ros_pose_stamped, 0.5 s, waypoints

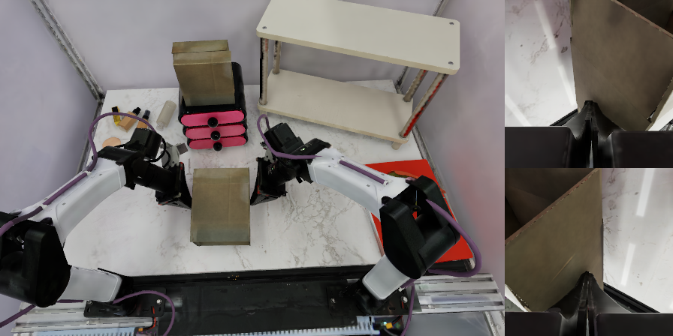R 239 -22 116, 9 57 -82, 3 -82 -57, 0. L 226 142 116, 8 -57 -81, -6 -82 57, 0. Camera -101 -35 858, 51 2 -86, 0 -100 -2
right_pose: {position: {x: 0.2388, y: -0.0217, z: 0.1160}, orientation: {x: -0.954, y: -0.003, z: -0.048, w: 0.296}}
right_gripper: {position: 0.0000}
left_pose: {position: {x: 0.2256, y: 0.1425, z: 0.1159}, orientation: {x: 0.952, y: -0.018, z: 0.046, w: 0.301}}
left_gripper: {position: 0.0000}

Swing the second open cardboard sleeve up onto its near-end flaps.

right_pose: {position: {x: 0.2469, y: -0.0525, z: 0.1661}, orientation: {x: -0.912, y: -0.103, z: -0.244, w: 0.312}}
left_pose: {position: {x: 0.2384, y: 0.0938, z: 0.1662}, orientation: {x: 0.918, y: -0.060, z: 0.259, w: 0.294}}
